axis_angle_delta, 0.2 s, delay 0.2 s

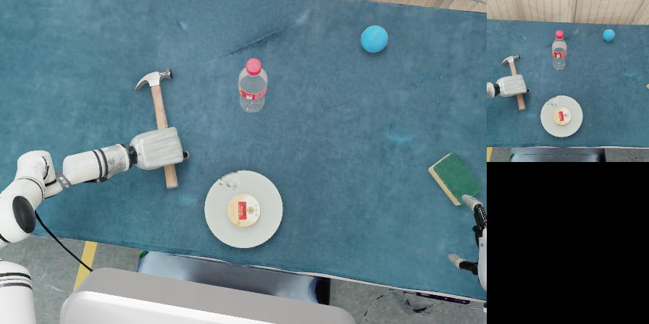R 316 -418 241, 37 58 -72, 86 7 50, 105, tips -42 64 139, -52 162 136, -39 79 76, -54 83 61, -64 75 55. L 419 184 21, 4 1 -100, 33 -95 1, 23, tips -5 91 124, 13 114 145, 18 84 88, 28 75 78, 50 74 68. Camera 225 -26 1107, 18 2 -98, 13 -99 0

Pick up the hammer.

left position: -0.1 0.0 -0.5; rotation: -0.02 1.00 0.07 0.4; gripper: 0.0; index: 0.0 0.0 0.0
